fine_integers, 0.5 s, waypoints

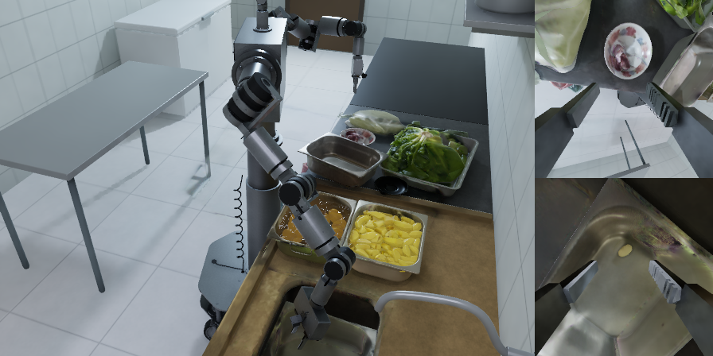R 211 -787 -27, -33 -13 -94, -38 93 0, 56. L 426 474 265, 0 -31 -95, -1 -95 31, 50. Base. Camera 208 -1727 1222, -8 82 -56, 100 10 0
21089,-78652,-2661,5349,-27331,962,5617,42616,47444,26538,28271,-185,-7,4989,0,0,0

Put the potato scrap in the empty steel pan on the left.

20837,-78501,-4465,5035,-26953,1025,5564,43073,48317,23801,27594,-207,-105,5009,0,0,13
